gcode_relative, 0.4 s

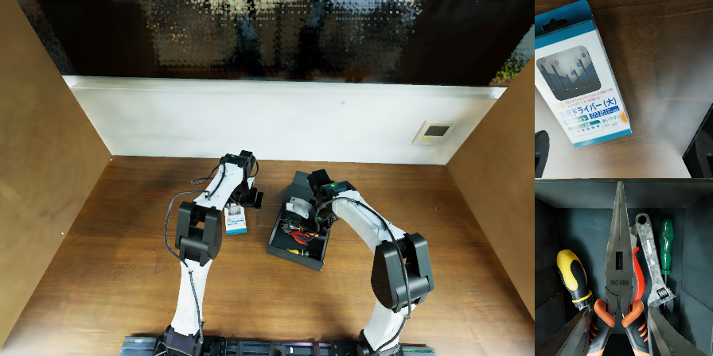R 356 -84 120, 10 26 -96, 94 -33 0, 41. L 439 132 91, 0 -6 -100, -8 -99 6, 102. Camera -60 45 901, 62 0 -78, 3 -100 2

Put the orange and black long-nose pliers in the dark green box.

T1 G91 G1 X-0.1 Y0.1 Z-0.3 A-0.1 B0.1 C0.0 S0.0
T2 G91 G1 X1.6 Y12.6 Z-9.9 A1.3 B0.9 C5.9 S102.5
